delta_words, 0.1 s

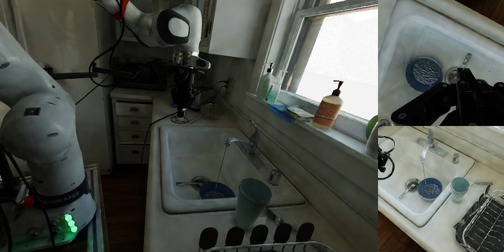R -3 234 596, 2 99 -14, -58 12 80, 4. Camera 490, 5 42 90, 99 -12 0

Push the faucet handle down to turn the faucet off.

R right 44 away 14 tipaway 1 cw 3 tipright 2 open 1
